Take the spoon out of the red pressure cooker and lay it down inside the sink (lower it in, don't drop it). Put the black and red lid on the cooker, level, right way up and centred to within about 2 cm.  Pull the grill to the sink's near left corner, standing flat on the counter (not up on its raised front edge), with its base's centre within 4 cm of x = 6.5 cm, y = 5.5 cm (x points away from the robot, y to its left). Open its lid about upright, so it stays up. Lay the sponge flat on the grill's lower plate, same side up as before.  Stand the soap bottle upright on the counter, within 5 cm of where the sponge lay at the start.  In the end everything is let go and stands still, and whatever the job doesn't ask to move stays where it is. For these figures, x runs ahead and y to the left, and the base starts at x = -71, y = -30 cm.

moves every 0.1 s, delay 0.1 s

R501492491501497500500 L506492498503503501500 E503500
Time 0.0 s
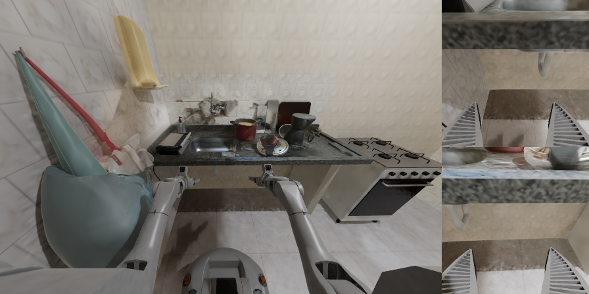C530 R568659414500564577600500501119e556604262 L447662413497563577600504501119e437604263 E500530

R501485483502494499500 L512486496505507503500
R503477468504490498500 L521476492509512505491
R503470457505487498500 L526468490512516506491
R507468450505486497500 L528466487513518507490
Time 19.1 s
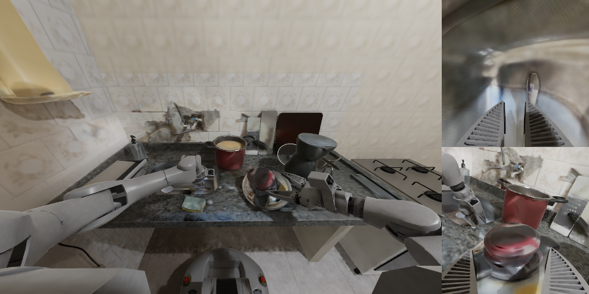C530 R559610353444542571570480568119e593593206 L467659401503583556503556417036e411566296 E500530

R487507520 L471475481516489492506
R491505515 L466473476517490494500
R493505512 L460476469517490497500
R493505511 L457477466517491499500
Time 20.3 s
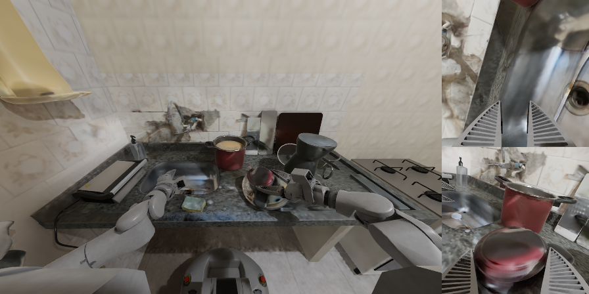C530 R553613362443541571570479568117e593596214 L434630384490540591530589465044e391577246 E500530

R500500500500500500460
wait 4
R500489500 L491495491503498501500
R500478500 L483489483505496502500
R499462501 L473486467508494504500
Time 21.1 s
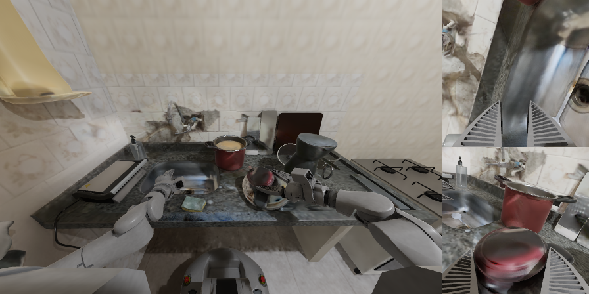C530 R554612361444543571571480568117e594597216 L431627381487536593529591469044e391577240 E500530

R497451502501499501490 L462481457511492506500
R494447512500497505490 L459488450509491506500
R492447521499495507490 L458491449508491505500
R494445530499494509490 L456494450507491505500
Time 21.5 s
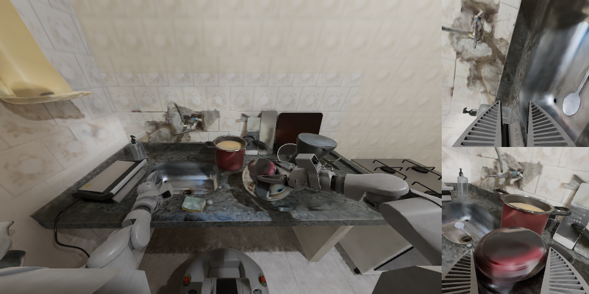C530 R552595365439541568569487571117e599596229 L412616365472517594523597490044e391574224 E500530

R495445534498494510490 L455498451505491505500
R491448538498494509490 L464502462502493504500
R487450539499494508490 L473504471501495503500
R483457543499496505490 L486502485501497501500
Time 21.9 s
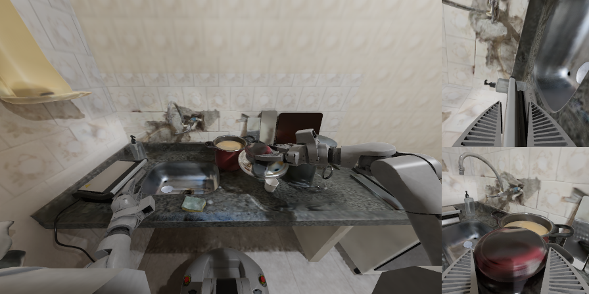C530 R548578379429536560564500576117e603593256 L397614351462509592517598498044e392570209 E500530

R479463545499497503490 L496504494
R476470546500497501490
R474475547501498500490
R473479548501499498490
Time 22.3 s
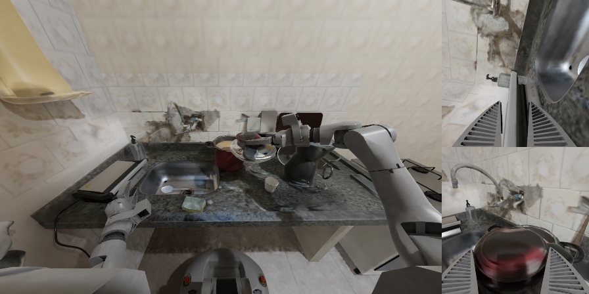C530 R537573397426539555561505579117e600584279 L396614349461509592518598498044e393569207 E500530

R471479548500499498490
R471478546500499499490
R471477546501499499490
R475479536
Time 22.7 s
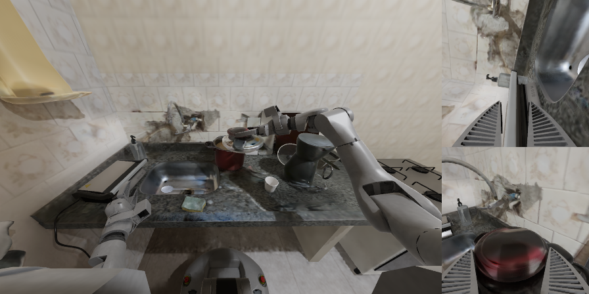C530 R526572416428544553561505579117e593576295 L396614349461509591518598498044e393569207 E500530

R480478527502499500490
R488484514
R494485504
R496489500
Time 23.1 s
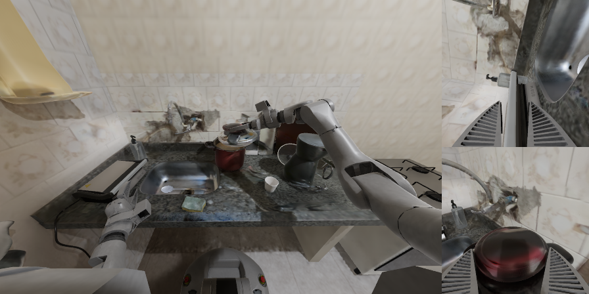C530 R522569423428545553561504579117e589570303 L396615349461509591518598498044e393569207 E500530

R496492500
R496492500
R496491499
R497493499
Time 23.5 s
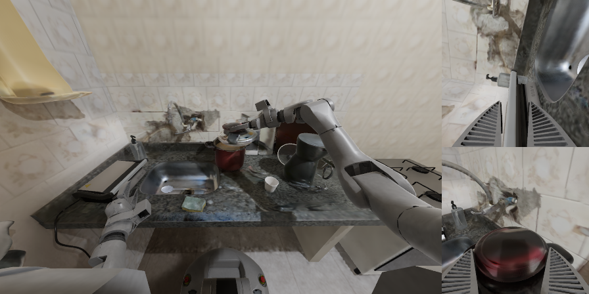C530 R522568423428544553561504579117e588570303 L396615349461509591518598498044e393569207 E500530

R498495499
R499496499
R499497499
R500498500
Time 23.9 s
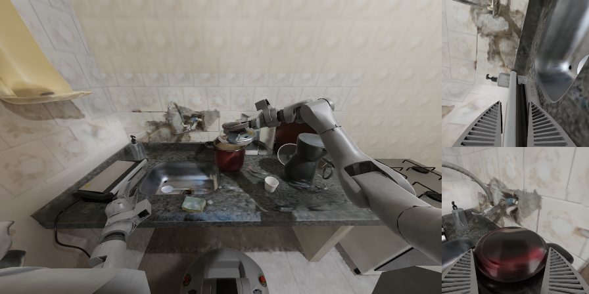C530 R521567423427544553560504580117e588570303 L396615349461509591518598498044e393569207 E500530

R500498500
hold
hold
hold
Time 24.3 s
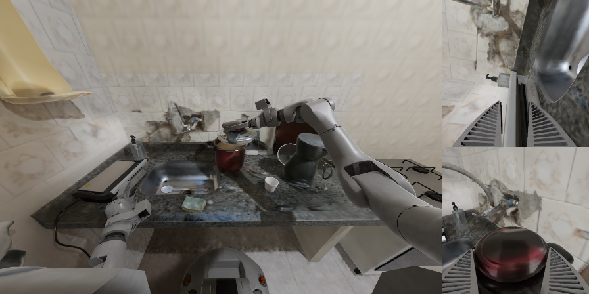C530 R521567423427544553560503580117e587569304 L396615349461509591518598498044e393569207 E500530

hold
R494504508499500498490
R487507517497501497490
R484510521497502496490
R485510522498503496490
R490513514498502497490
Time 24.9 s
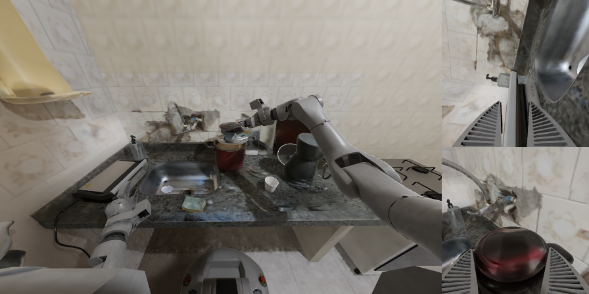C530 R516571430430548553562504578117e583566308 L396615349461509591518598498044e393569207 E500530

R495513506
R497513504
R496515504
R494513506
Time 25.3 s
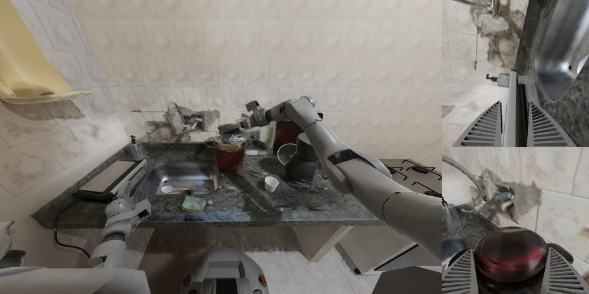C530 R514574432431549553562504578117e580565309 L396615349461509591518598498044e393569207 E500530

R492509508
R496506504502499501490
R501506499504498503490
R505512495505497506490
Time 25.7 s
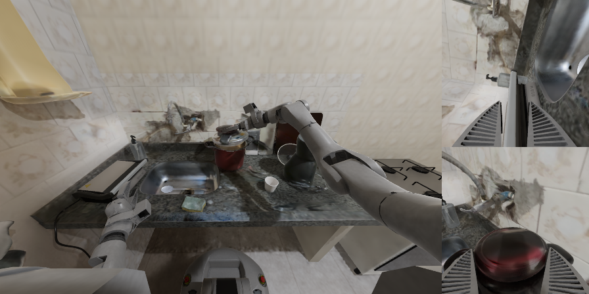C530 R512577434429546553561503579117e579567308 L396615349461509591518598498044e393569207 E500530

R507514493506496507490
R507515493505496506490
R507515494504497506490
R505509497502499503514
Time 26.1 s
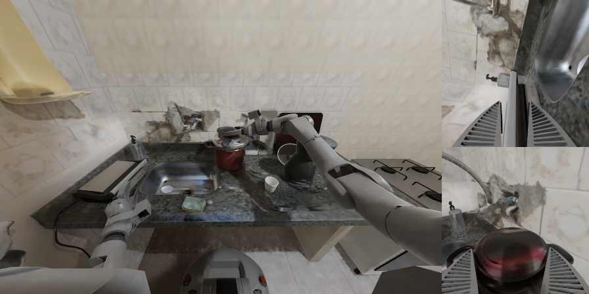C530 R514580432422534552556503582117e581573303 L396615349461509591518598498044e393569207 E500530

R503506498
R501502499
R501504499
R502505499
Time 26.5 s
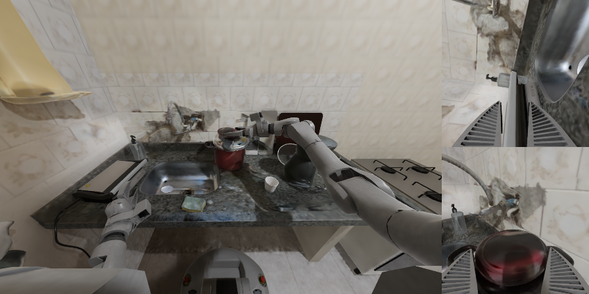C530 R514580432422533552556503583119e581575302 L396615349461509591518598498044e393569207 E500530

R502505499
R501505499
R501504499
R501503500
R500503500
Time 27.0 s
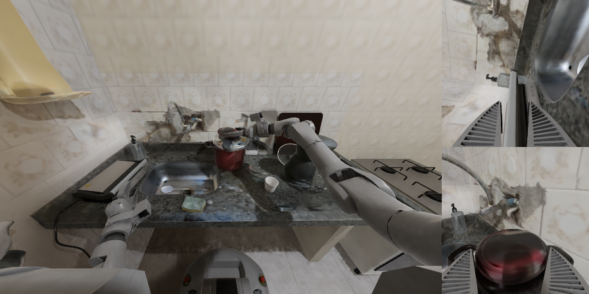C530 R514580431422534552556503583119e583575301 L396615349461509591518598498044e393569207 E500530

hold
R508498495 L491500506
R515495489 L482501512
R527487481 L473501518
R536484475 L469502522
R541482475 L474501520500501501496
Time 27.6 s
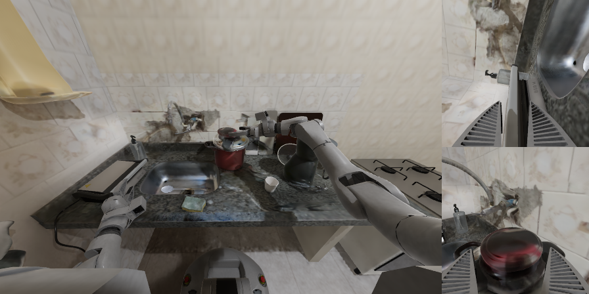C530 R524575425422534553557503582119e589576298 L385616355460509591518598498044e391568209 E500530

R541482476 L480501517
R531485482 L489500510500500500460
R522490487 L497498504500500500460
R511494493 L500499501499500500477
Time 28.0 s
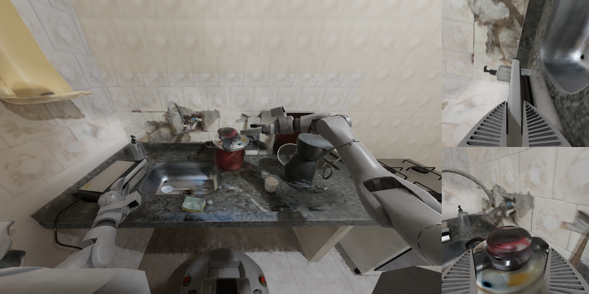C530 R537569418422534553557503582119e597575294 L380616359460509591518598498024e390568211 E500530

R504498497 L500499501499500500477
R499499498 L500499501500500500477
R499498498
R499497499
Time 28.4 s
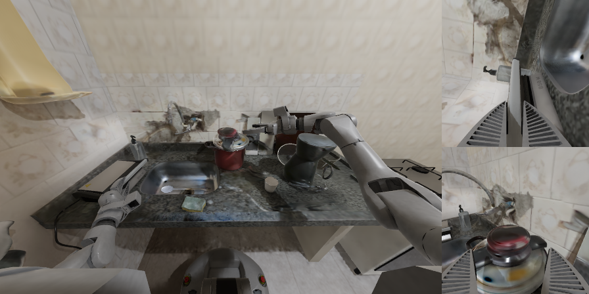C530 R538569417422534553557503582119e598575293 L380616360460509591518598498024e390567211 E500530

R500497499
R500498499
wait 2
L501494500500500498490
L501489499500500495490
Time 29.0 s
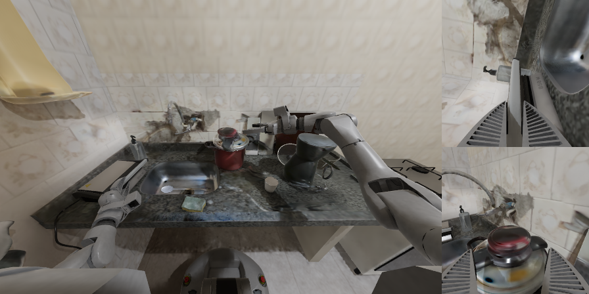C530 R538569417422534552556503582119e598575293 L381615360461510591519598498024e390567211 E500530

L507490496500500495490
L512493493
L515494492500500498490
L515494492500500498490
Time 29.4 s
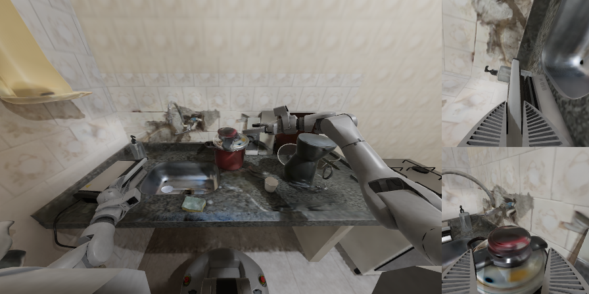C530 R538569417422534552557503582119e598575293 L384613358461512591524597497024e390566209 E500530

L515494493500500498490
L515494493500500498490
L515493493500500498490
L515493493500500498490
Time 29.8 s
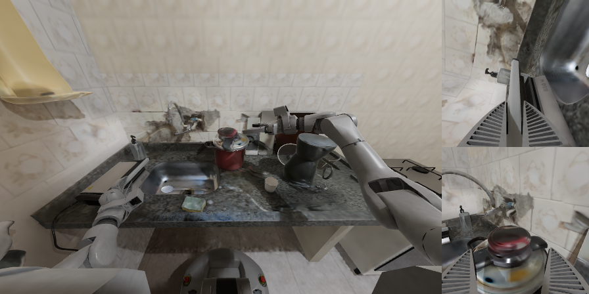C530 R538569417422534552557503582119e598575293 L389611355461514591528596497024e391566207 E500530

L515493494500501498490
L514493494500501498490
L514493493501500498490
L515493493501500498490
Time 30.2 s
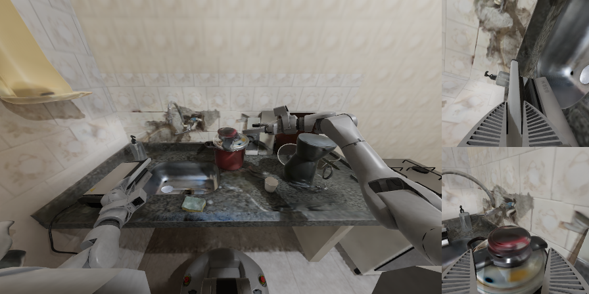C530 R538569417422534552557503582119e598575293 L395610353462516591531595496024e392566205 E500530

L510488494500500497490
L505483495500500495490
L497477497500500493514
L490473498500500492500
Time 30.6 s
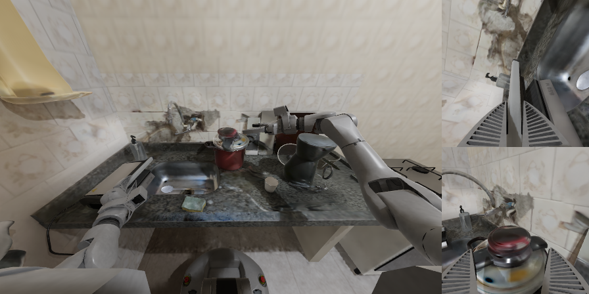C530 R538569417422534552557503582119e598575293 L397604351463519591538592496024e392564202 E500530

L484469499500500490515
L481470499499500488505
L479471499500499489500
L479475499500499490500
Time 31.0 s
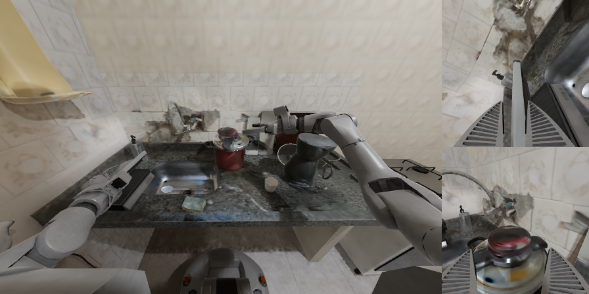C530 R538569417422534552557503582119e598575293 L389591352467526591552585495038e395560195 E500530

L474475500500499489500
L470474501500499489500
L467476502500499489500
L465479502500499488500
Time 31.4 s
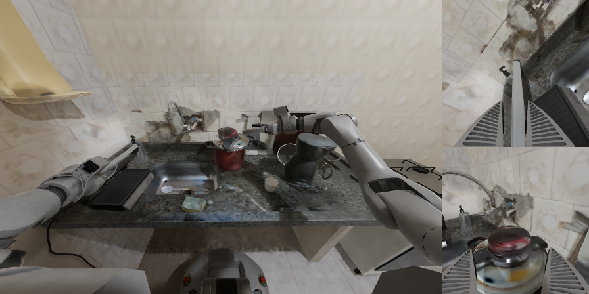C530 R538569417422534552556503582119e598575293 L379582352472532590565576494038e397562192 E500530

L465482502500499489500
L466485502500499490500
L464487503500499489500
L460487504500499488500
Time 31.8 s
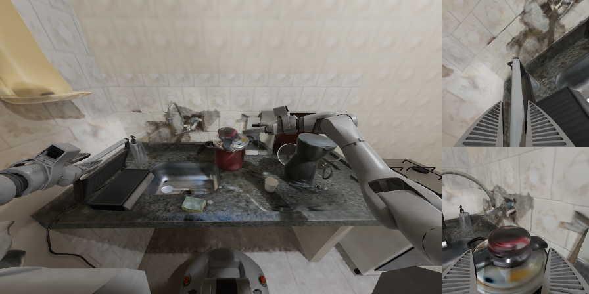C530 R538569417422534552556503582119e598575293 L365576352477537590577563493038e396564195 E500530

L461490504500499489500
L466493503500500490500
L460497504500500488500
L452500504500500486500
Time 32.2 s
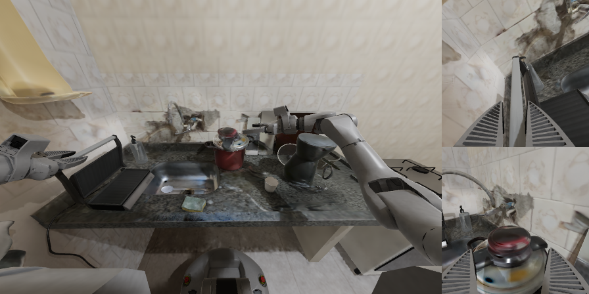C530 R538569417422534552556503582119e598575293 L350574353484542589587549493038e391562201 E500530

L459499503500499489500
L470497503500499492500
L488484499500500496505
L499470494500500499505
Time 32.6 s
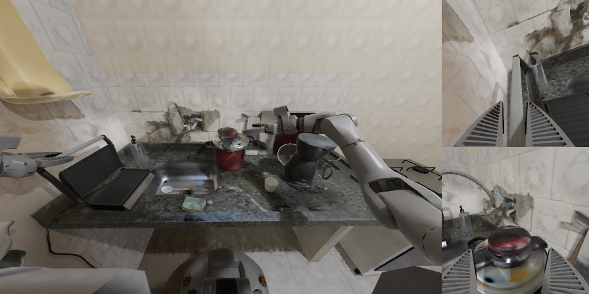C530 R538569417422534552556503582119e598575293 L337572353488543589593537494040e387558207 E500530

L506470493500501500506
L506473493
L504486496
L503497500
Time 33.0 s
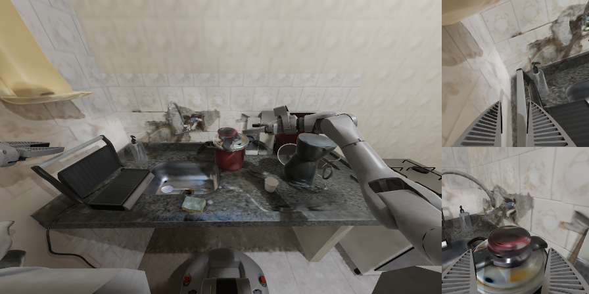C530 R538569417422534552556503582119e598575293 L338561351489543590593537494044e386555207 E500530

L502502500
L502502500
L502502500
L502502500
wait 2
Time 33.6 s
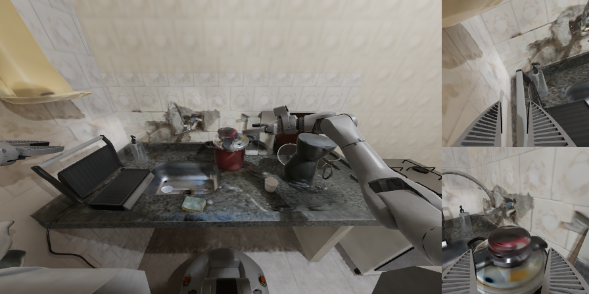C530 R538569417422534552556503582119e598575293 L339561351489543590593537493044e386555207 E500530

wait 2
L513500500500502499500
L525500500500504497500
L543501501501507495500
L556501502502509494500
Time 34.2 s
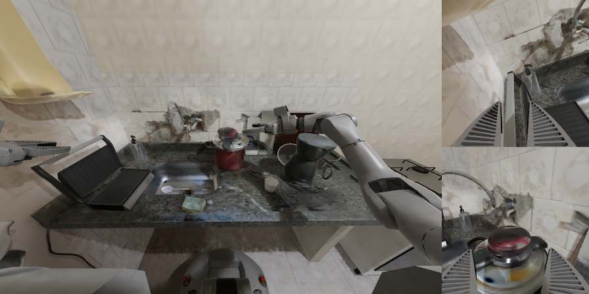C530 R538569417422534552556503582119e598575293 L350562352496544590593534487044e387557207 E500530

L562506504501510493505
L562510505500511493505
L561514506498512493508
L560517508497513493506
